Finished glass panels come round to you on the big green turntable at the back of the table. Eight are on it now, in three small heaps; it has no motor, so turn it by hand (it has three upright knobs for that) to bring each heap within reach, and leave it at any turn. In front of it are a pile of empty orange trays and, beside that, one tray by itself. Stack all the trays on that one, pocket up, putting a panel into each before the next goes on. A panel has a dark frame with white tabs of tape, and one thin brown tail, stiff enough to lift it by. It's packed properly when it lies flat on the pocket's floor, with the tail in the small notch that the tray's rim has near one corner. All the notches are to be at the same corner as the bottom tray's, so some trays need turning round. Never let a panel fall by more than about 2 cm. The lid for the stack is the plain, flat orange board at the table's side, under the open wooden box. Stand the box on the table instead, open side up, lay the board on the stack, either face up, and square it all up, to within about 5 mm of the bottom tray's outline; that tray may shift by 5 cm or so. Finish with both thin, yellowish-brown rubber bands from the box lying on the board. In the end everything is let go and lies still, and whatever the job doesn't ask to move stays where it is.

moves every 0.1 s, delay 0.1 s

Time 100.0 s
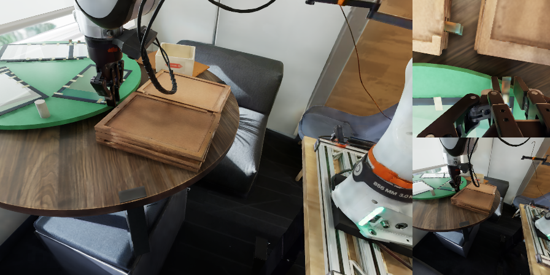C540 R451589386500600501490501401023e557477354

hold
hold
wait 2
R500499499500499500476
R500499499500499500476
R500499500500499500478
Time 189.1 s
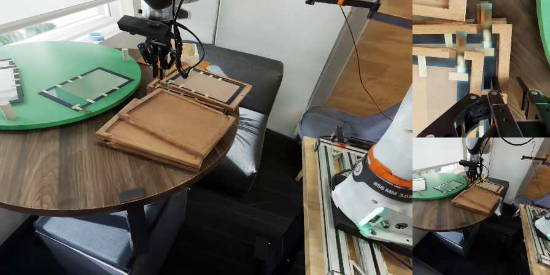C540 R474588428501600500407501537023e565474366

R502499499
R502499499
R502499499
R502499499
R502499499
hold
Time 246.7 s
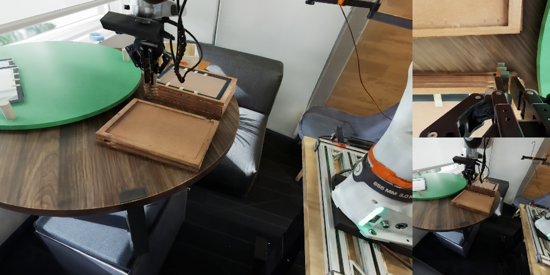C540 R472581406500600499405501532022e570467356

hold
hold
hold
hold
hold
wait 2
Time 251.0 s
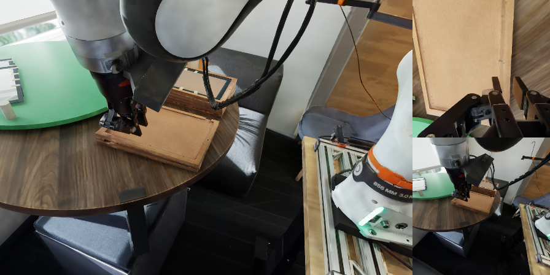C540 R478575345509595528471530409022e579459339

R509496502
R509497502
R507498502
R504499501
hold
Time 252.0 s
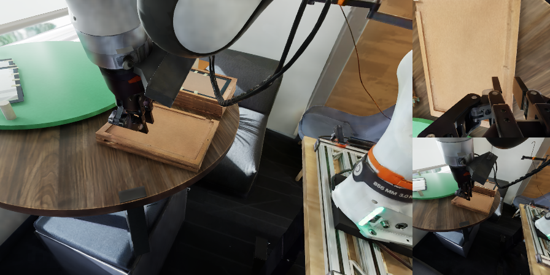C540 R480574346509595528472530409022e582458339

R497502499
R498502499
R498502499
R498502499
R498502499
R499502500
R498501500
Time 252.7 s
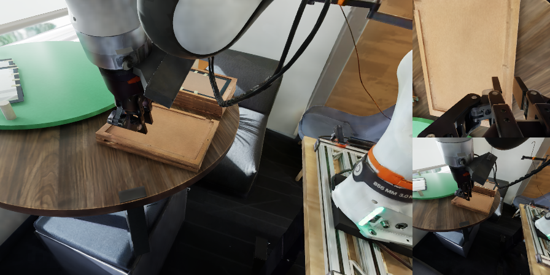C540 R480574346508596528472529409022e582458339

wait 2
R498499500
R498499500
R499504500
R499510500
R500519500
R500525500
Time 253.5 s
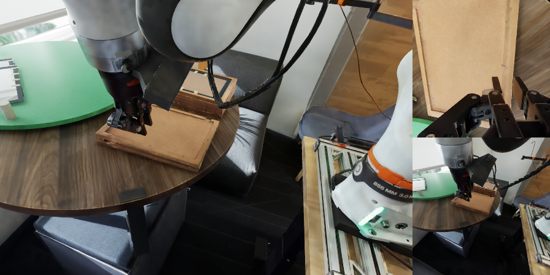C540 R480576346508596528473529408022e581458339

R501527500
R502521501
R503517501
R504513501
R504511501
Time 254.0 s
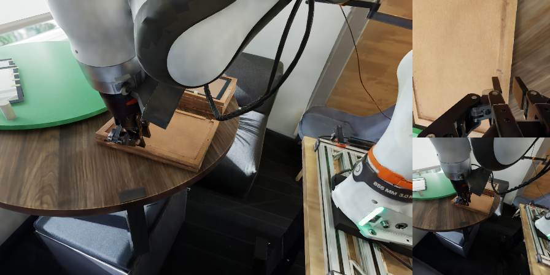C540 R479584345509596528474529408022e576460339

R505511501
R505510501
R505510501
R505510501
R505509501
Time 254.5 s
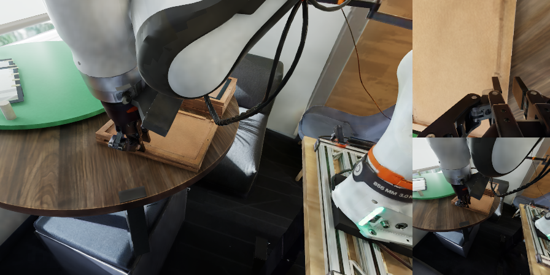C540 R479587345509596528474529408022e575461339

R505506501
R505504501
R505502501
R505501501
R505500500
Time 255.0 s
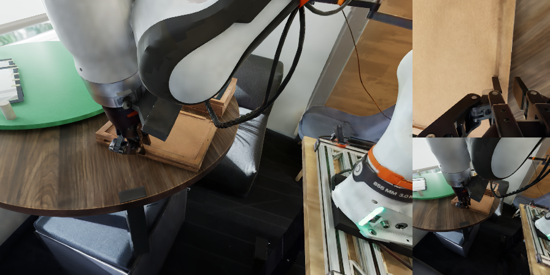C540 R479589346509596528473529408022e574462339

R504499500
R503498500
R502497500
R502497500
R502497500
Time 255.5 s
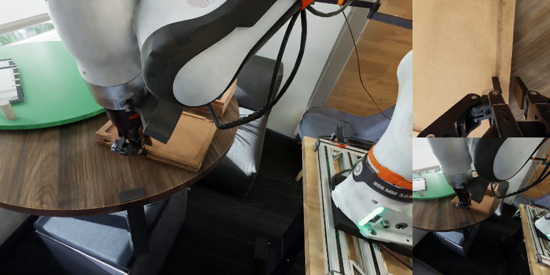C540 R480589346509596528472529409022e574462339

R502498500
hold
hold
hold
hold
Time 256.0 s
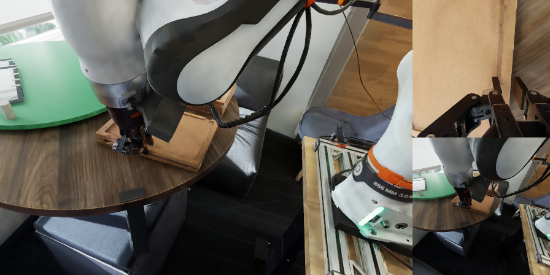C540 R480589346508596528472529409022e575461339

hold
hold
R499502500
R499502500
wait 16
R499500500500500500478
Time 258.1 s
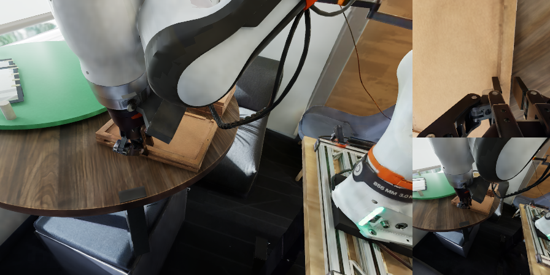C540 R480589346509596528472529409020e575461339

R499500500500500500478
R499500500500500500480
R500500499500500499486
R500500499500500499486
R500500499500500499486
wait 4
R500496499
R500492499
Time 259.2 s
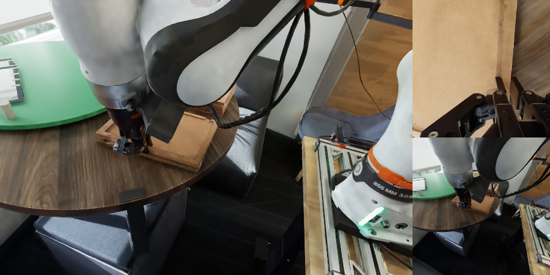C540 R480589346509595528472530409013e575461339

R500487499
R500483499
R501475500
R502467500
R503459501501500500490
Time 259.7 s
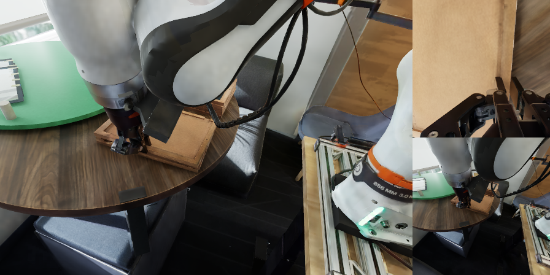C540 R479588346509595529472530409013e575461339

R504453500
R506452500
R508453500
R509462500
R509471500
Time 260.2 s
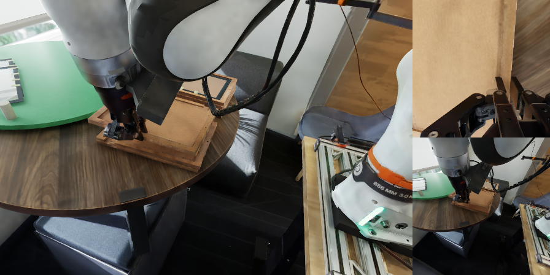C540 R478577346508595530472531409013e578460338

R509479500
R509483500
R509484500
R508484500
R507484500
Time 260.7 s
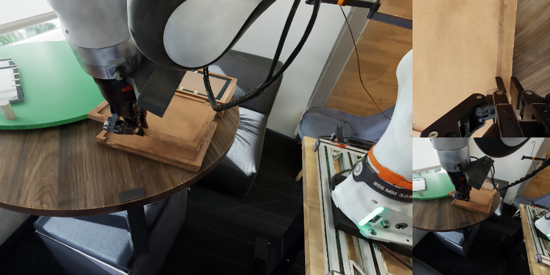C540 R478576345509595530472531409013e580459338

R506487501
R505493501
R504499501
R503504501
R501505501
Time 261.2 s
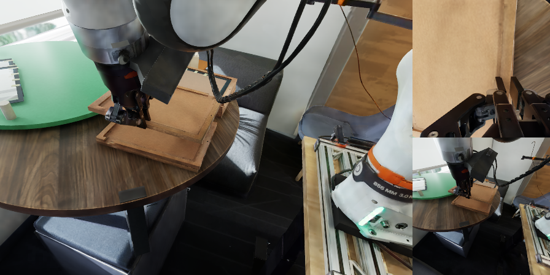C540 R480572345509595530473531409013e583457338

R499504501
R497502501
R496501500
R496501500
R496501499
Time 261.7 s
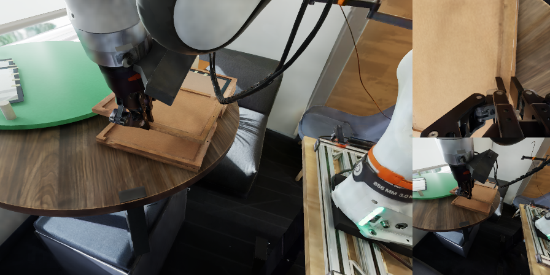C540 R481572346509595530473531409013e583457338

R496501499
R496501500
R497501500
R498501500
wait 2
R500501505500505499490
R502501509500509499490
R504501516500516500490
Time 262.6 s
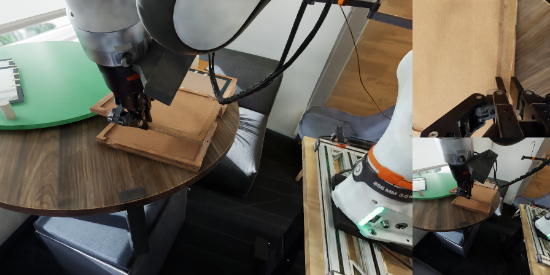C540 R480572346509595529471530409013e583457339

R506500521500522500490
R509499526500527499490
R511498528500529498490
R512497532500534498490
R513497534500537498490
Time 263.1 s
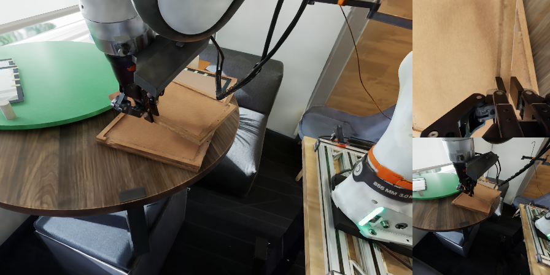C540 R484573357516596523441528424013e582458341

R514497536500540497490
R515498536500541497490
R514498536500541497490
R514498535500541497490
R514498534500541497490
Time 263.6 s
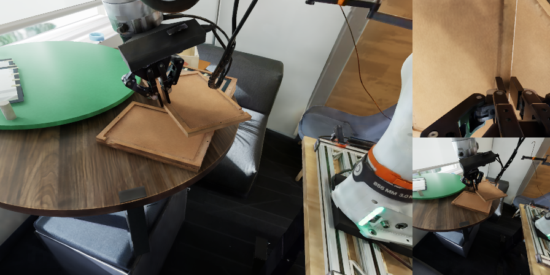C540 R488573371524596513414527457013e580459345

R515498534500541496490
R515498534500541496490
R514498533499541496490
R514498533499541496490
R514498532499542496490
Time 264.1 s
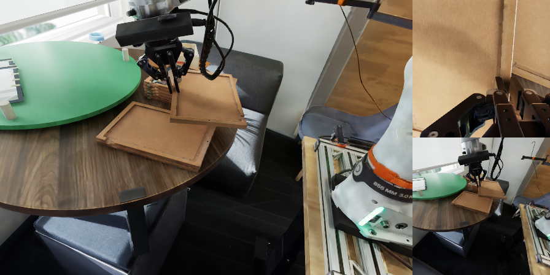C540 R492573386527596499404527503013e579460350

R514498532499542496490
R514498532498542496490
R514498532498541497490
R513498532498541497490
R513498531497541497490
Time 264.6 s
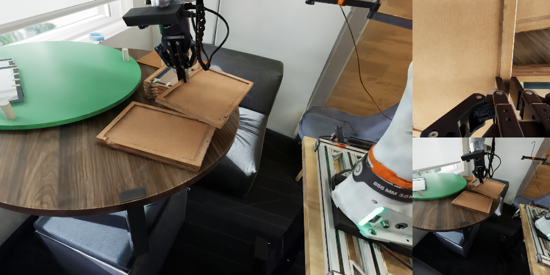C540 R497573401523596486417527550013e579461355

R512498531497542497490
R512498530497542496490
R512497531497542496490
R511497530497541497490
R510497530496541498490
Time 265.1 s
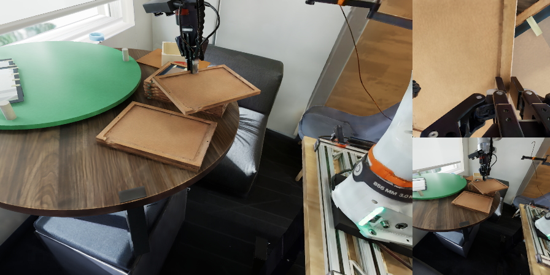C540 R503573417512596475456527586013e579462360

R509497531497541498490
R508498532497542498490
R506499531497539499490
R504499530498537499490
R503500527498534500490
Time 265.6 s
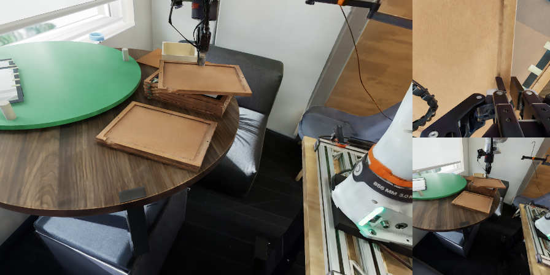C540 R508573429501596471496529596013e580463364

R501499524498531500490
R500503520498527500490
R499508517498524500490
R497513510498517500490
R496517504498511500490
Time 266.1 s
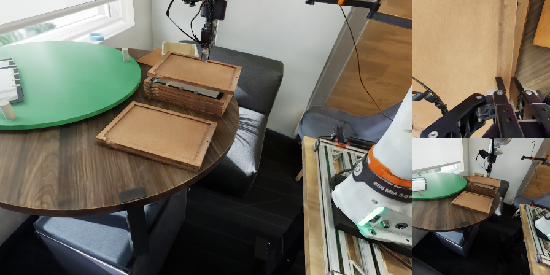C540 R510575438492596472525529592013e580464366

R495516499498507500490
R495513497498505500490
R495509496498505501490
R495507496498504501490
R495503495498504501490
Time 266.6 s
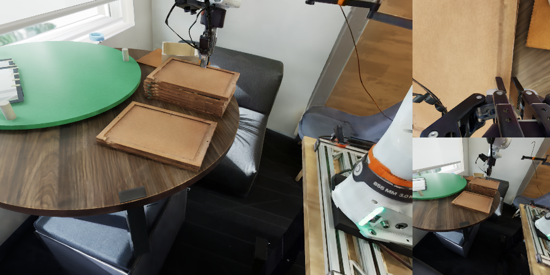C540 R510580439492596472528529592013e578466368

R496501495498504501490
R496500495499503501490
R496500495499503501490
R496500495499503501490
R496500495498503501490
R497500495498503501490
R498500496
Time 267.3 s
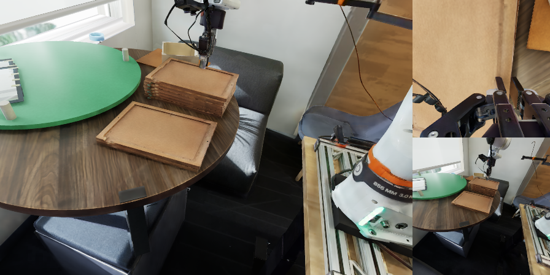C540 R509580438491595471529530591013e578466368

R499500497
R500499498
hold
hold
hold
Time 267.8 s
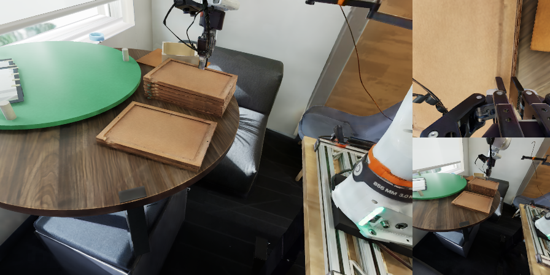C540 R508580437491595471530531590013e578466368

hold
R501499500500500500516
R501499500500500500516
R500499499500500500516
R502500499500499500509
R503503499
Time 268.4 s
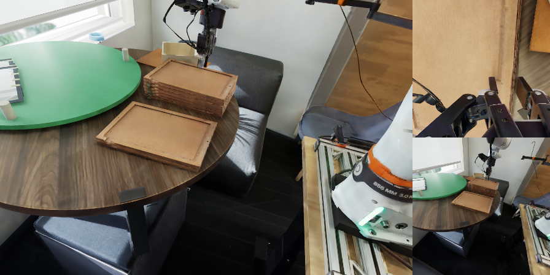C540 R508579438489595471530531590030e578465367

R503505499
R504506499
R503505499
R502504500
R501503501
